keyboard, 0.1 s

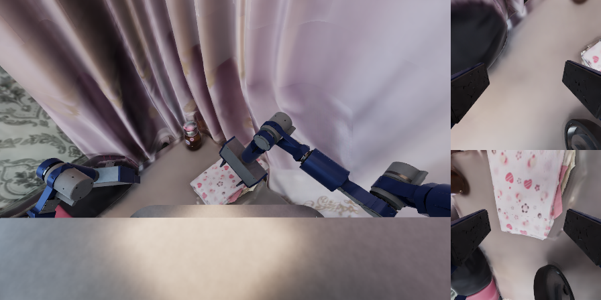R 17 728 323, -24 96 14, 65 27 -71, 85. L -358 705 286, 5 95 30, 99 -8 7, 84. Base. Camera 901, -1 86 50, 100 1 0

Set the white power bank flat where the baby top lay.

L> a8 f11 s8 k1 q5
